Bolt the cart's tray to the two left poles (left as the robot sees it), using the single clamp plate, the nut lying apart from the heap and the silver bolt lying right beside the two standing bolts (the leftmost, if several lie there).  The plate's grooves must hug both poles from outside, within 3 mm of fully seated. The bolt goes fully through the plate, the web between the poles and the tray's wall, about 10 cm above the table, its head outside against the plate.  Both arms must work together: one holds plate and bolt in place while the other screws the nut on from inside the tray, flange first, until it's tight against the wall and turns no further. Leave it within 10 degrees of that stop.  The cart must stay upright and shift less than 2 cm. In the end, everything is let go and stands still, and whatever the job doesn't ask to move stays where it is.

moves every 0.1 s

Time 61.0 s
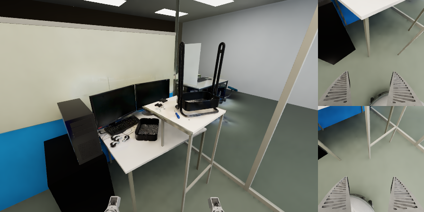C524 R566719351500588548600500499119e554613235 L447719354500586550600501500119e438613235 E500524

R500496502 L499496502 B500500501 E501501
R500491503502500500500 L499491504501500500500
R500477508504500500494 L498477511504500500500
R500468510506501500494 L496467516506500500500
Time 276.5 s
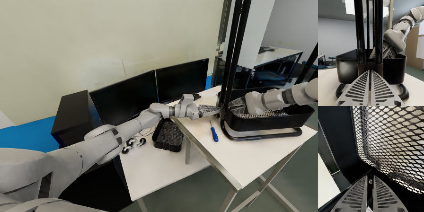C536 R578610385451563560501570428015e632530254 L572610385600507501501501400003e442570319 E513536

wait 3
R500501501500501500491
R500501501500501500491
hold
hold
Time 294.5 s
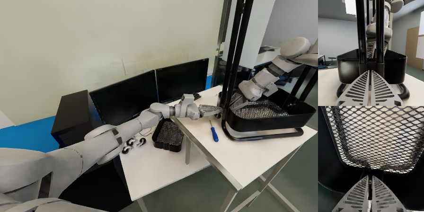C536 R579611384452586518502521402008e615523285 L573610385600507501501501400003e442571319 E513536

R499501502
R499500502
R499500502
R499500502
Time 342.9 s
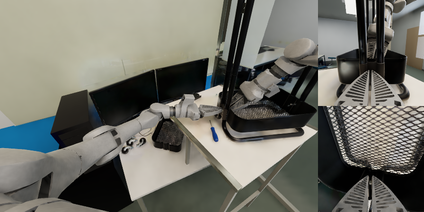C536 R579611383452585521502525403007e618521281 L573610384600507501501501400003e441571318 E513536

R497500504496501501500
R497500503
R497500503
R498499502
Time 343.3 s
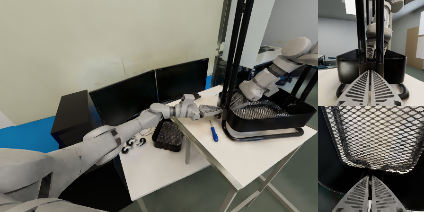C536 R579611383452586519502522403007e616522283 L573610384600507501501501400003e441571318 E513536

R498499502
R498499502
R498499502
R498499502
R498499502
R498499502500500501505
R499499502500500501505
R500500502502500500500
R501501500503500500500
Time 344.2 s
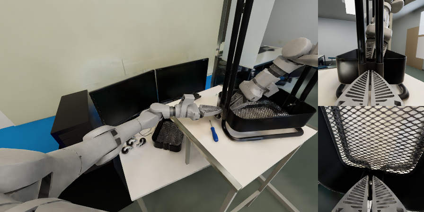C536 R579611384451585520501524403009e617522282 L573610384600507501501501400003e441571318 E513536

R501500499503500500500
R501500499507499500500
R502501499512499500500e515482478
R501499498514500501500e517483473
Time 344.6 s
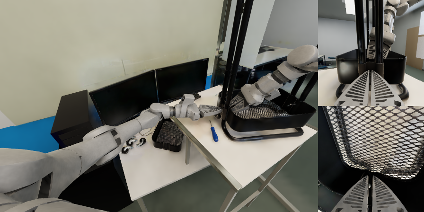C536 R580613384452582530501535406010e621519276 L573610384600507501501501400003e441571318 E513536

R499493500516499501500
R500494500516499501500
R500497499515500501500
R499497499514500501500
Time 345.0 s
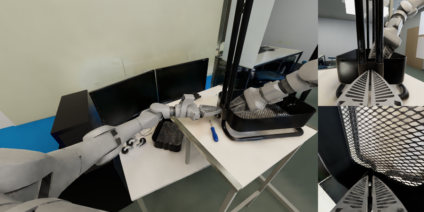C536 R579612384451573548501555417010e627517265 L573610384600507501501501400003e441571318 E513536

R500498499513500501500
R501498500511500500500
R501499500509500500500e508513482
R500499500507500500500e506513486
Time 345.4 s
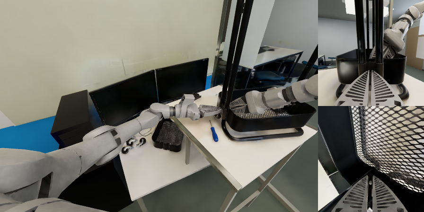C536 R579610384451565558502568426011e630519258 L573610384600507501501501400003e441571318 E513536

R501502499504501501500
R500502499
R500503499
R500503499
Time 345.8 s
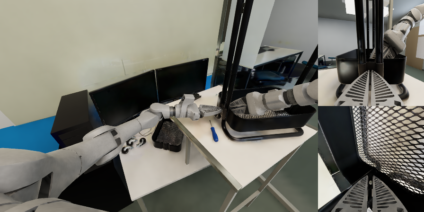C536 R579610384451563560501570428011e631521256 L573610384600507501501501400003e441571318 E513536

R500502499
R500502499
R500502499
R500502499
R500502499
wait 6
R500501499500500500496
hold
hold
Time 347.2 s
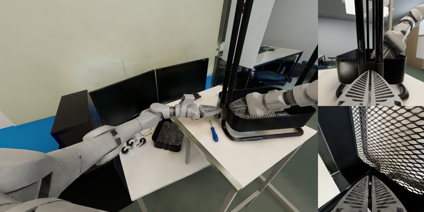C536 R579611384451563560501570428008e631521256 L573610384600507501501501400003e441571318 E513536

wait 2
R499499500498500500500
R499498500497500500500
R499498501494500500500
R498497501491500500500
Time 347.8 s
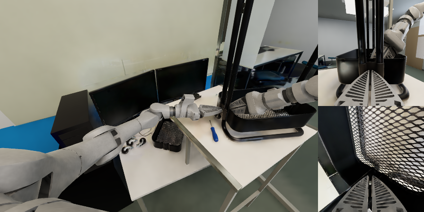C536 R579611383451567556500565424008e630520259 L573610384600507501501501400003e441571318 E513536

R498497502490499499500
R498496503489499499500
R498496503489500500500
R498497504489500500500
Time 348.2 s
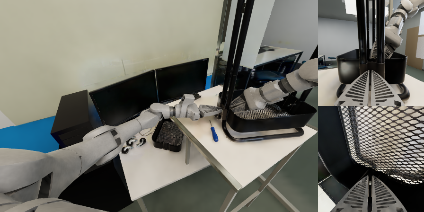C536 R579611383452576544501550414008e627517266 L573610384600507501501501400003e441571318 E513536

R498497505489500500500
R497496505489500500500
R497496505489500500500
R498497505489500500500e485509525
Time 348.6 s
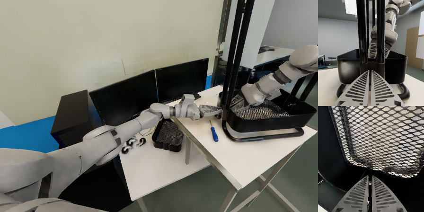C536 R579611383452583529502534406007e622518275 L573610384600507501501501400003e441571318 E513536

R498497505491500500500
R498498505492501501500
R497498505494501501500
R497498505496501500500
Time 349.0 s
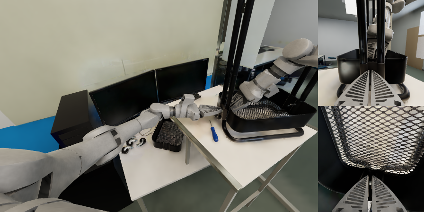C536 R579611383452585520502523403007e617522282 L573610384600507501501501400003e441571318 E513536

R497497505
R497497504
R497497504
R498496504
R498496504
R497496504
R498497504
R498497504
R498496504501500501504
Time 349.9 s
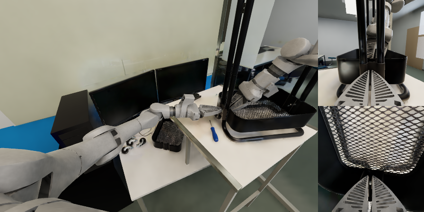C536 R579612383452586519501522402008e616522283 L573610384600507501501501400003e441571318 E513536

R499496504
R500497503
R500498503503500501500
R501498502504500501500
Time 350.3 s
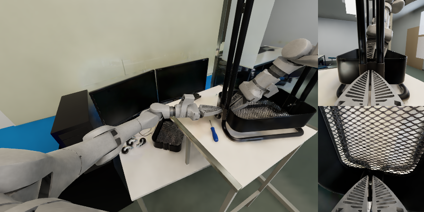C536 R579612383451585520501524403009e617522282 L573610384600507502502501400003e441571318 E513536

R501498501503500501500e503490496
R501498500507500500500e508484488
R499495502513499500500
R500494500515499501500
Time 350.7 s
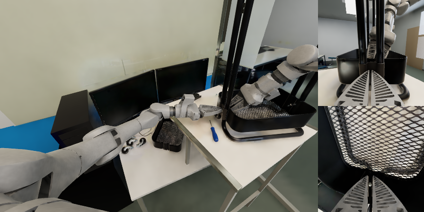C536 R579613383451582531501536407009e621517276 L573610384600507502502501400003e441571318 E513536

R501495500515499501500
R500495500516500501500
R500495500516500501500
R500495500514500501500
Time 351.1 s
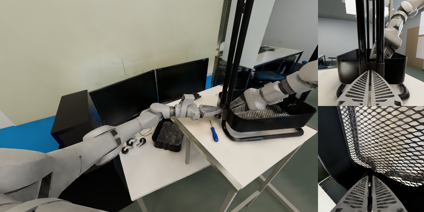C536 R579612383451573548501555417009e627516265 L573610384600507502502501400003e441571318 E513536

R500496501513500500500
R500497500512500500500
R500497501510500501500e509515481
R500498501506500501500e506515486
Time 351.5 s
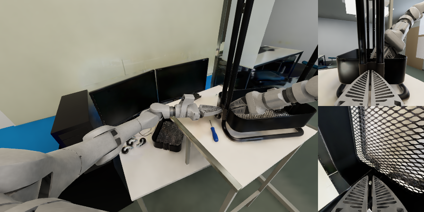C536 R579611384451565558502568426010e630519258 L573610384600507502502501400003e441571318 E513536

R501501500504501501500
hold
R500500500
hold
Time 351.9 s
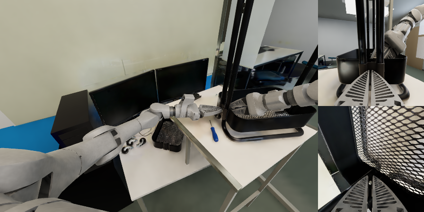C536 R579611384451563560501570428010e631521256 L573610384600507502502501400003e441571318 E513536

hold
hold
hold
hold
R500500499
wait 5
R500499500498500500500
R499499500496500500500
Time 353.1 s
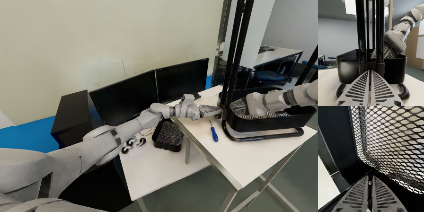C536 R579611383451564559501568427010e631520257 L573610384600507501501501400003e441571318 E513536

R498498502494500500500
R498497502492500500500
R498497503490500500500
R497497503489500500500
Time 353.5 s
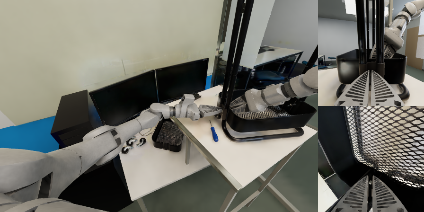C536 R579611383451571551501558419010e629518262 L573610384600507501501501400003e441571318 E513536

R498499502488499500500
R498499502488499500500
R497499503489500500500
R497500503489500500500
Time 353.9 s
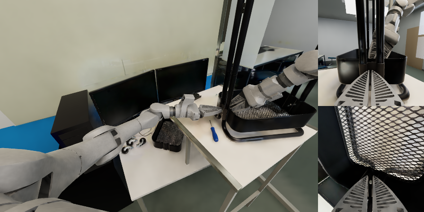C536 R579610383451579537501543410010e624517271 L573610384600507501501501400003e441571318 E513536

R497500503489500500500
R497500503489500500500
R498500503490500500500
R497501503491500500500
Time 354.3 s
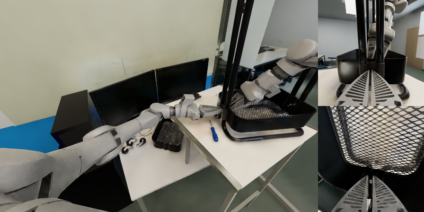C536 R579610383451584524502528404010e619519279 L573610384600507501501501400003e441571318 E513536

R497502503493501500500
R497502503495501500500
R497502502
R497502502
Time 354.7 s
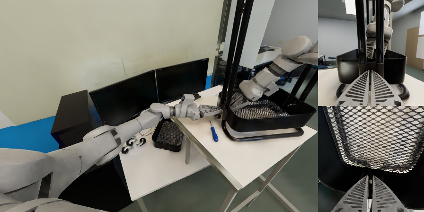C536 R579610384452586519502523403010e616521283 L573610384600507502502501400003e441571318 E513536

R497501502
R497501502
R497500501
R497500502
R497500502
R497500502
R498500502
R499500502
R499501501501500501500
R500501500502500501500
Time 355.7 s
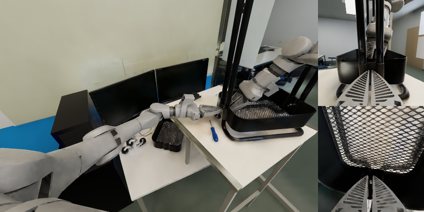C536 R579611384452585520502523403010e616521283 L573610384600507502502501400003e441571318 E513536

R501501500503500501500
hold
R501501500507500500500e508485488
R501501500512500500500e514480478
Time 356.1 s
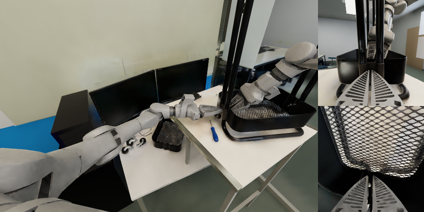C536 R580613383452584526501530405010e619519279 L573610384600507502502501400003e441571318 E513536

R498494501515500501500
R498493502516500502500
R499495501516500502500
R499495501516500501500
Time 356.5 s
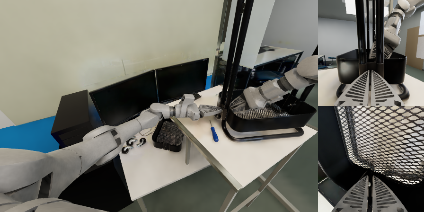C536 R580612383451576544502551414010e626515268 L573610384600507502502501400003e441571318 E513536

R498496501514500501500
R498496502513500502500e513514476
R499497502512501501500e511517478
R499499501510502502500
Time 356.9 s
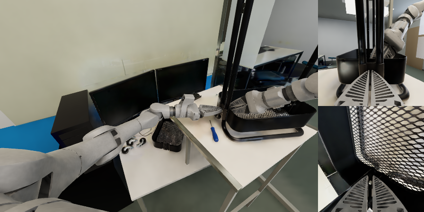C536 R579611384451566557502566425010e630518259 L573610384600507502501501400003e441571318 E513536

R500500500506501501500
R500500500503500501500
hold
R499501500
